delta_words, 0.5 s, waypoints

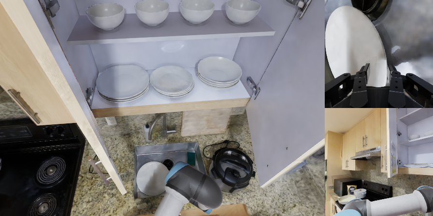R 52 1388 461, -56 81 19, 76 59 -26, 32. Camera 1432, 0 75 66, 100 0 0

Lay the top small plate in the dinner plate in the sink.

R right 6 up 1 near 3 tipaway 0 close 1
